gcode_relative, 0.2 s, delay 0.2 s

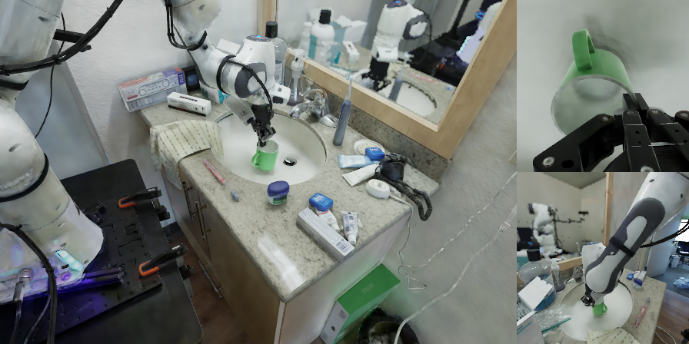R 599 167 -42, 5 -4 -100, -2 100 -4, 6. Camera 177 -518 597, 37 62 -70, 87 -50 1

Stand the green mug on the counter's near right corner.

G91 G1 X-11.0 Y-22.4 Z49.1 A-0.1 B0.1 C0.0 S0.3
